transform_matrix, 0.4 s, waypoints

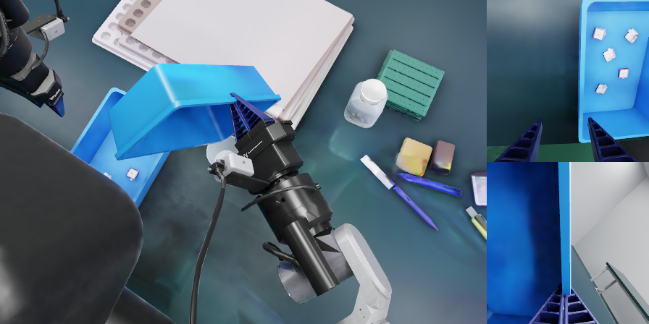R 391 18 274, 44 90 4, 62 -34 71, 3. L 244 315 166, 1 -11 -99, 11 -99 11, 47. Camera 125 -171 943, 27 17 -95, 54 -84 0
right matrix: -0.645 0.622 0.444 0.391 0.292 -0.337 0.895 0.018 0.707 0.707 0.036 0.274; gripper: 0.003
left matrix: 0.994 0.113 0.011 0.244 0.113 -0.988 -0.107 0.315 -0.001 0.107 -0.994 0.166; gripper: 0.047

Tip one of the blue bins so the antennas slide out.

right matrix: -0.548 0.725 0.416 0.415 0.460 -0.154 0.874 0.070 0.699 0.671 -0.249 0.288; gripper: 0.000
left matrix: 0.993 0.113 0.016 0.245 0.114 -0.988 -0.103 0.315 0.005 0.104 -0.995 0.167; gripper: 0.046
